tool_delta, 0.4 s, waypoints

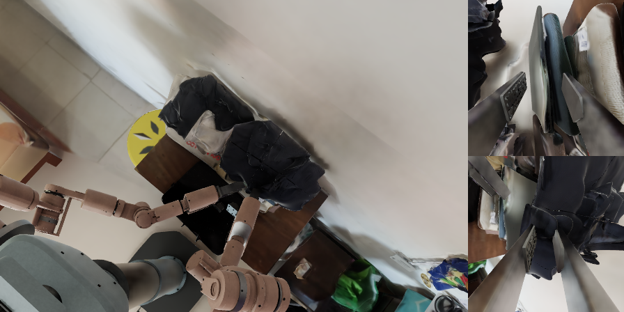R 64 1317 182, 29 59 75, 22 -80 55, 21. L 18 1486 230, 92 15 35, -15 99 -3, 47. Camera 1608, 0 98 22, 100 0 0

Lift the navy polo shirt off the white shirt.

R503501500500500500479 L493496523504499507497
